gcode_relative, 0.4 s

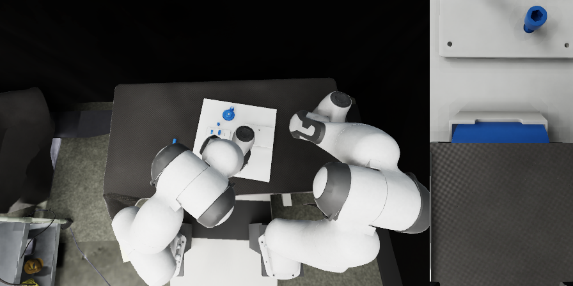R 449 -384 161, 0 0 -100, -18 -98 0, 76. L 375 -80 39, 0 0 -100, 98 -17 0, 57. Camera 48 29 1173, 32 0 -95, 0 -100 0

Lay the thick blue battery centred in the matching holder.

T1 G91 G1 X0.0 Y0.0 Z0.0 A0.0 B0.0 C0.0 S77.3
T2 G91 G1 X-0.4 Y0.1 Z3.0 A0.0 B0.0 C0.0 S54.1
